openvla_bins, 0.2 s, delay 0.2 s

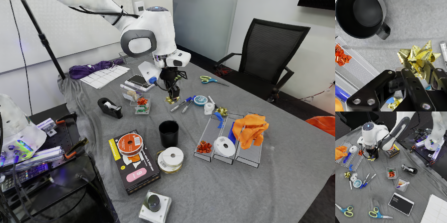R 24 -57 729, 16 74 66, -34 -58 74, 24. Camera 617, -5 -74 -67

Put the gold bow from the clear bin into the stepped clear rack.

163 139 113 132 164 157 0
